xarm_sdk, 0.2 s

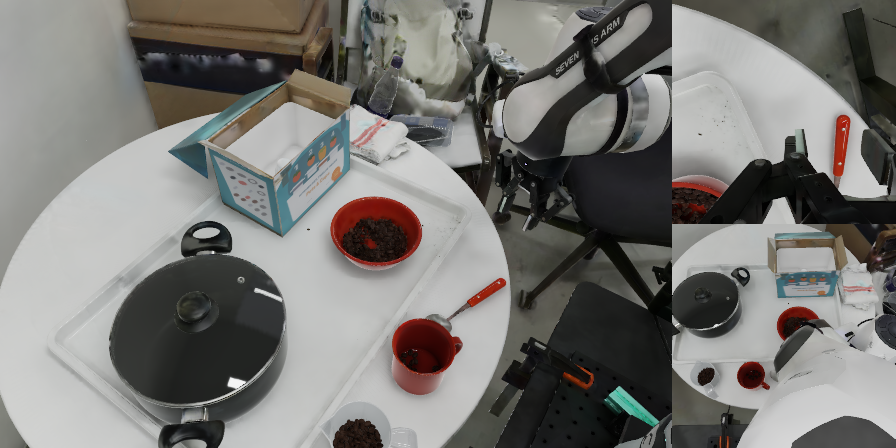R 319 -267 122, 3 3 -100, -95 33 -2, 46. Camera 221 381 749, 39 -54 -74, -81 -58 0
arm.set_servo_cartesian([318.8, -267.0, 122.4, -179.1, 2.4, -108.9])
arm.set_gripper_position(439)

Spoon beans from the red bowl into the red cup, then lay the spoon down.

arm.set_servo_cartesian([318.9, -274.0, 131.4, -180.0, 2.9, -109.1])
arm.set_gripper_position(433)
